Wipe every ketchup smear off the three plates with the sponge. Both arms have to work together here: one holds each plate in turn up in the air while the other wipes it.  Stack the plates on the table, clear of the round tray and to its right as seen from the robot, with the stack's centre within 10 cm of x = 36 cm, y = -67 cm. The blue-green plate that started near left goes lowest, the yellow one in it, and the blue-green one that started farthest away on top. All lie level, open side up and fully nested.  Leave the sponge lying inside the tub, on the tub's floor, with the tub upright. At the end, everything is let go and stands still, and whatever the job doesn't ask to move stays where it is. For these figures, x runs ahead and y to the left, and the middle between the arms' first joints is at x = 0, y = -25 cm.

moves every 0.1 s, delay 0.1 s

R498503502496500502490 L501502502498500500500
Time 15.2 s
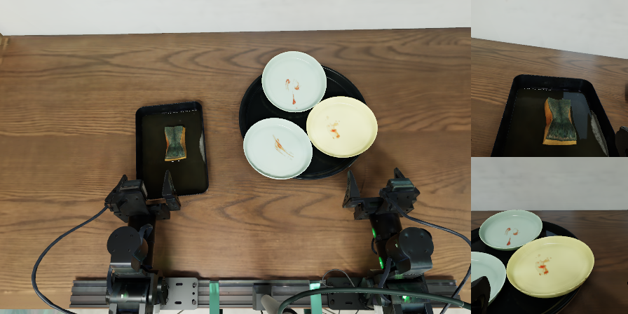C570 R574678308494513599600498506096 L445680308496515599599491505096

R496505504491500503490 L501504504496500500500
R493507507485501506486 L502506508493500500495
R492499509485502509490 L502505510491500501495
R492488512486504510486 L503502510491500501494
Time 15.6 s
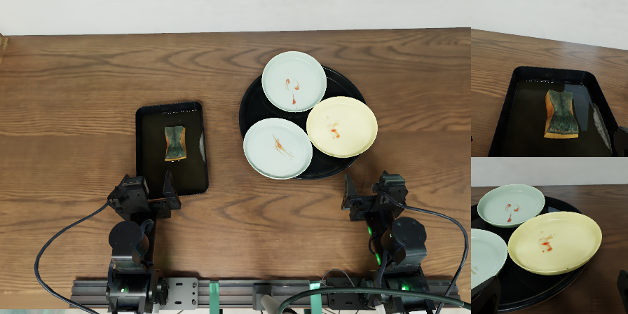C570 R572686308493530595600501507080 L445685310496523597599492506093

R493487513486505511490 L503493512493499501500
R492489514485505512485 L503487514496499501495
R491490515485505512490 L502488515495499500500
R489490516485504512486 L502489515495498500495
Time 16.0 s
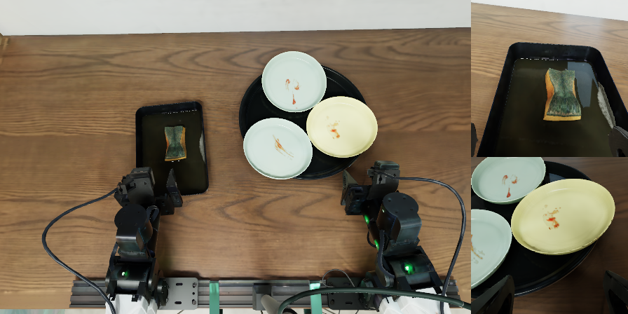C570 R570690310493548587600509504062 L446689312497535594600494506087

R487490517485503512490 L503488516495499500500
R486489518485502513485 L503488517496499499495
R484490518485502513490 L503489517495498499500
R483490519486502514486 L504490517495499499494
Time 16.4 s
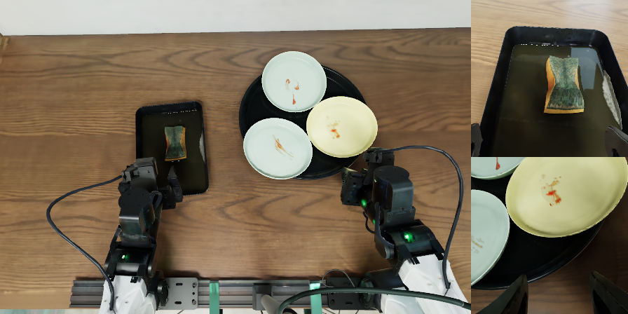C570 R567694312491570570598517495041 L447693315496548588600496507080

R483491520486502514490 L504490518495499499500
R484492520485502514487 L504491518495498500500
R484491521485503513492 L505492518494499500500
R484492522485503513500 L504492518494498500500
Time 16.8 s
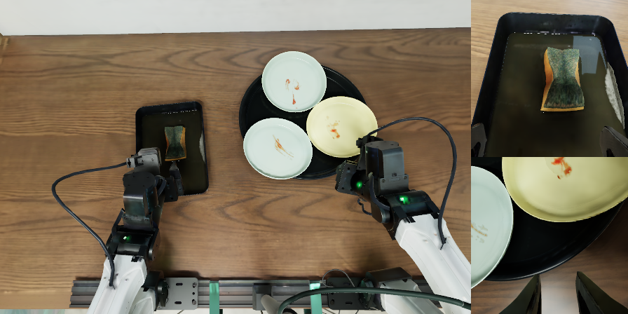C570 R563698313485585551596524488024 L448695318496558582600497507075

R484493523485503513500 L504492519495498499500
R485494523485503513500 L504493519495498499500
R485495523485503513500 L504492519495499499500
R484496523485503513500 L505492519494499500500
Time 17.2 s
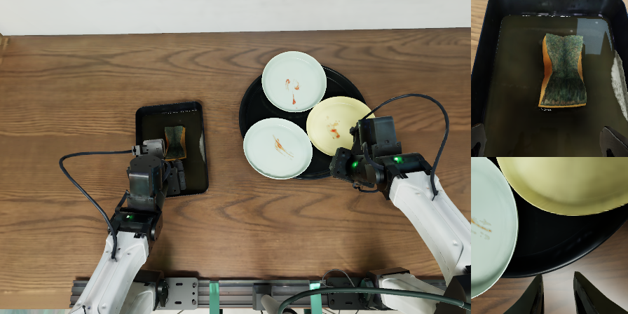C570 R559700316478593529593529479022 L449699321495568573600498508075

R485496522485503513500 L505492519495499500500
R488494520491503510500 L505491517
R489494520493503509500 L504491516499499499500
R490493518494503508500 L504491515499499499500
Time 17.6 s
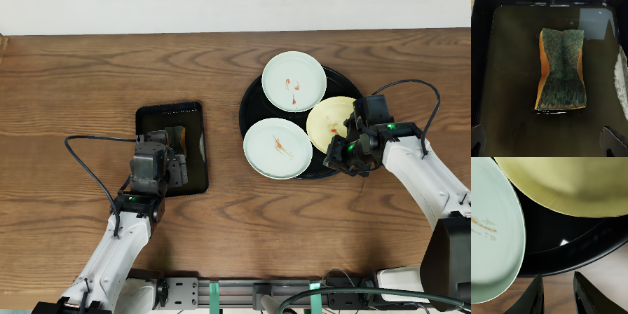C570 R556702318470595511590532471022 L449700323495575566600500508075

R491495519493503508500 L504491516499499499500
R492496517494502508500 L504491515499499499500
R492496518494502508500 L504492515499499499500
R492496518493502507500 L505492516499499499500
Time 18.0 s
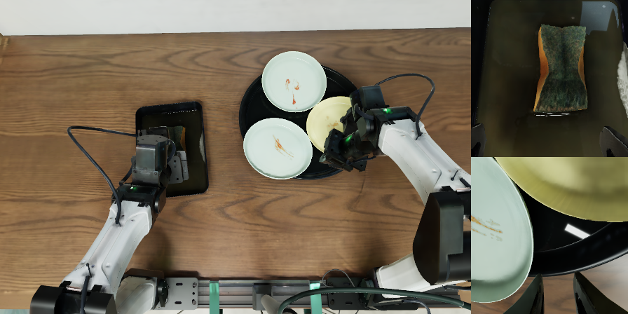C570 R554703319466594501588533466022 L450702325495578562600500508075

R492496517495502506500 L505491515500499499500
R494495516499502505500 L504490513
R496493514502502504500 L504489511
R497492513502502503500 L503490510
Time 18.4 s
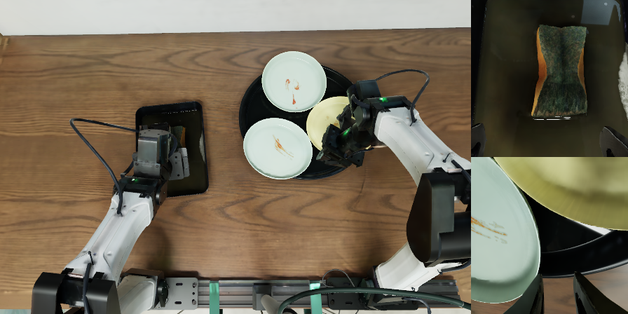C570 R552704321463593494587533463022 L450702326494580559600501508075

R498493513502502503500 L503490510
R498493513502502503500 L503490510
R499495509502502502500 L503491508
R499498505 L502495504
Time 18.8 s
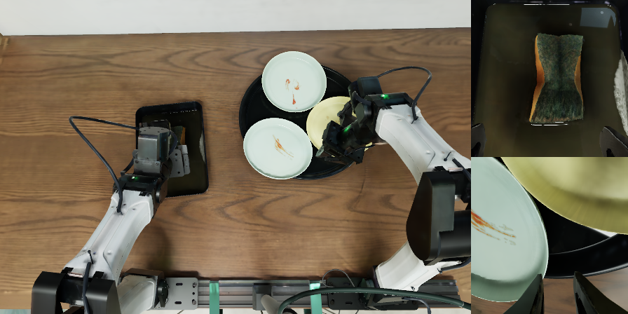C570 R552703323461592496586535462022 L451700328495579561600500509075

R499499503 L500498502
R500499503
hold
hold
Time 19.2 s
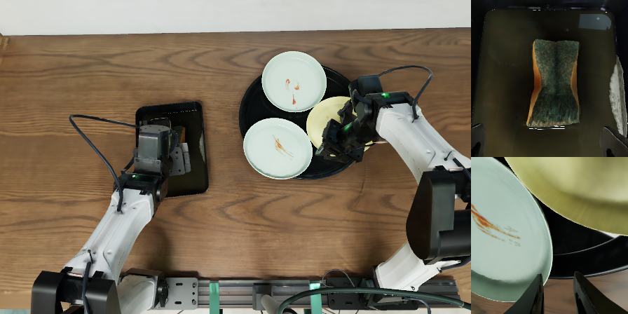C570 R552702323460592496585536461022 L451700328495579561600499509075

hold
R499505500 L500506504500501501500
R497510499 L501511508
R495517496 L502520512500503500500
R493523490497499500500 L502524512499504500500
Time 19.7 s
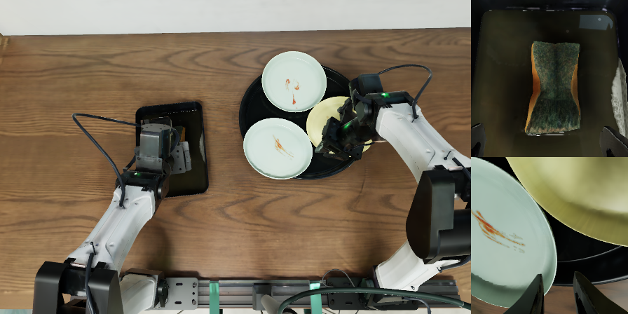C570 R551703325460592499585537462022 L451701330495579561600500509075

R494522485495499500500 L502521506498504501500
R493521484494499500500 L502522501498504501500
R491519485496499500500 L501519501500503500500
R491519485496498500500 L500522497498503500500
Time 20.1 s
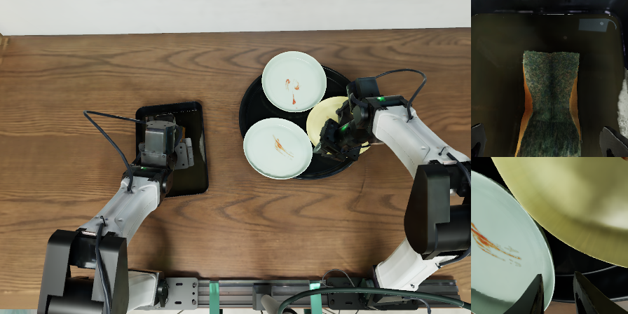C570 R551707327459591501584538462022 L452707335495578563600500508075

R491518484495498500500 L500525492496503500500
R493515485495498499500 L499523489496503500500
R493514485495499499500 L499521489496503500500
R494514485496499499500 L499520489496503500500
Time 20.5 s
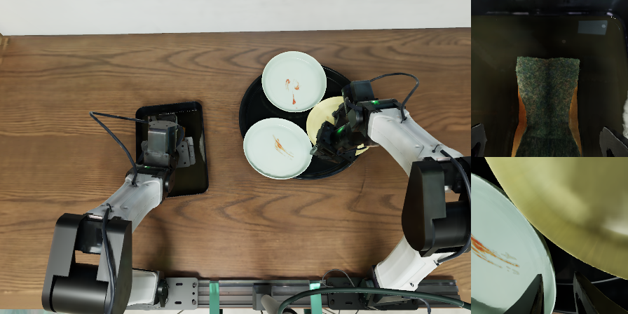C570 R549710327459591501584538462022 L452710337495577564600500508075

R494515485496499499500 L499521489496502500500
R494515484495498499500 L499522489496502500500
R495514484495498499500 L499521488496502500500
R496512485496498499500 L499517488496502500500
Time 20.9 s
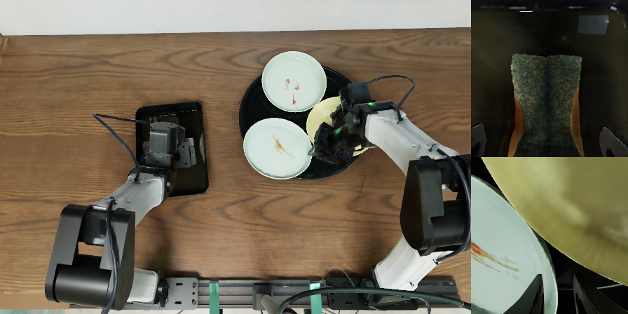C570 R549712327459591501584538461022 L452713338495577564600500508075

R496510485496498499500 L498514487496502500500
R496509485496498499500 L499512488496502500500
R496509485496498499500 L499512488497502500500
R497509485496498499500 L499512488497502500500
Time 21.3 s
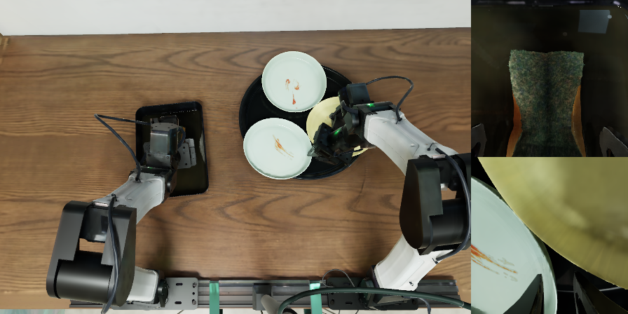C570 R548712327459591501584538461022 L452714338495577563600500508075

R498507489497499499500 L499510491497502500500
R499504494 L499505495
R500502498 L499502498
L500501498
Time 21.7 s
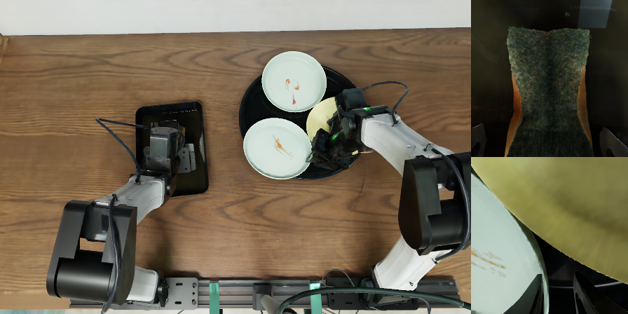C570 R548714323459591497585536461022 L452716335496579561600500506075

hold
hold
hold
hold
R501500500500500500478 L500499500500500500460
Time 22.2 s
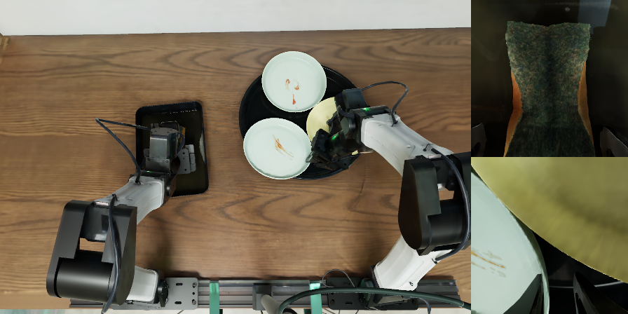C570 R547714323460591497585536461022 L452717335497579561600500506075

R501500500500500500478 L500499501500500500460
R501500499500500500494 L500499501500500500460
R501502498 L500499501500500500460
R501502498 L499499501500500500460
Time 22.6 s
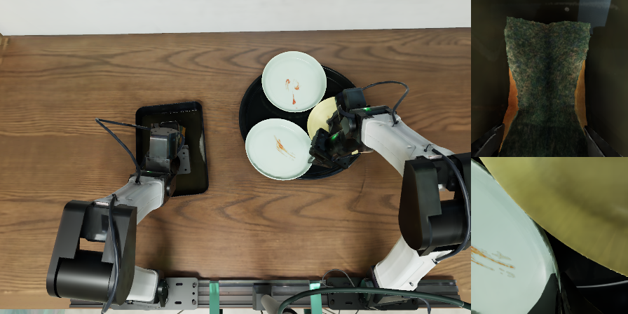C570 R547714323458591498584538461003 L452717335497579561600500505049

R502502498 L499499501500500500460
R502498498 L500486501
R501495498500500498497 L500473501
R501490499 L501457504502504500490
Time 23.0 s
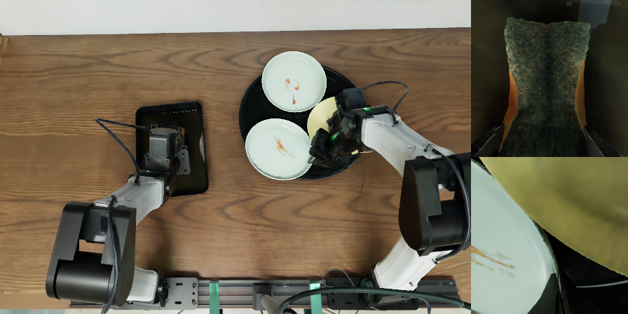C570 R547714323458591498584538461003 L452717334496580560600500506049

R501486500502500498497 L502446511506509499490
R502483501503500498497 L503443518509511499490
R501480503504501498497 L505442518509515499490
R501476505505501498497 L506443514507518499490
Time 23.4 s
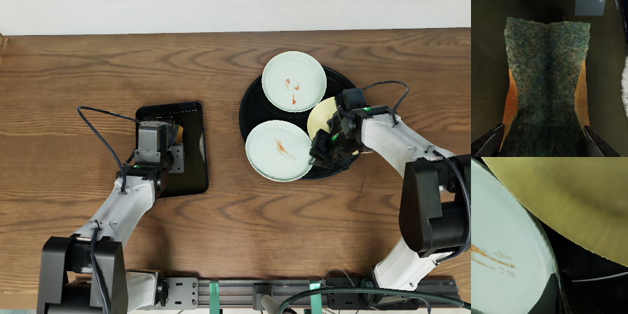C570 R547713322460591497585536461003 L451707331499583556600501501049

R500474506506501499497 L507447513507517499490
R499471509507501500497 L515445512508519498490
R498468510508501500497 L522446507507521498490
R496468512509501501497 L522451506507519498490
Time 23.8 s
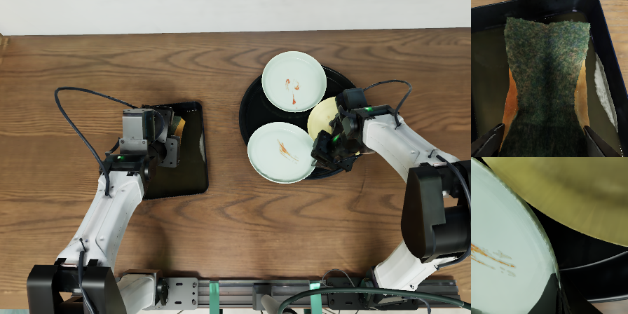C570 R549711320464593496586532460003 L453694332510583555599499483049

R497467513510501501497 L530457504508519499490
R498466512510501502497 L539465500508520499490
R498467511509500502497 L539471498507519499490
R500468509509499502497 L542474496506519498490
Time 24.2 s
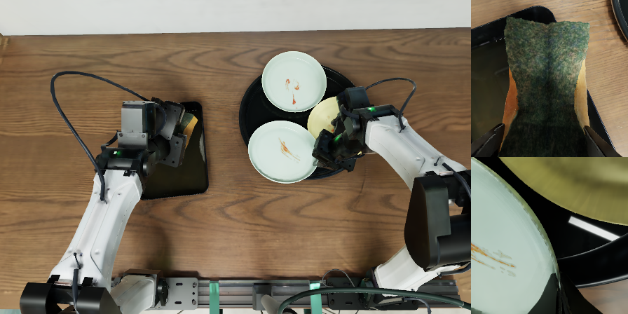C570 R549708320465594498586531460003 L460686331520582553594499466049

R501469508509498501497 L545477495506519498490
R502469508510498501497 L543479495506518497490
R504471506510496502497 L544480494506518497490
R506473504510495502497 L545481493506518497490
